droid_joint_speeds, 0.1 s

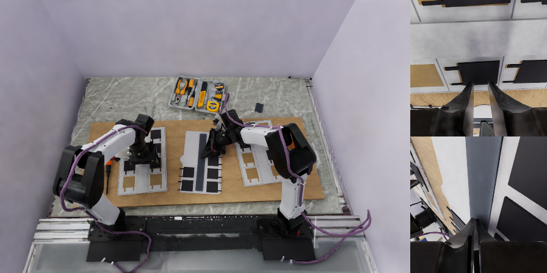R joints 28 114 63 -10 -40 41, 292 -7 32, 3 74 -67, -2 -67 -74, 0. L joints -17 93 57 -54 0 -114, 261 189 43, 0 -1 -100, 99 11 0, 18. Camera -164 10 964, 50 -2 -86, -1 -100 2

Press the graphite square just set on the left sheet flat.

[0.00, -0.01, 0.01, -0.02, 0.00, 0.00, 1.00, 0.00, 0.09, 0.02, -0.02, -0.01, 0.00, 0.80]
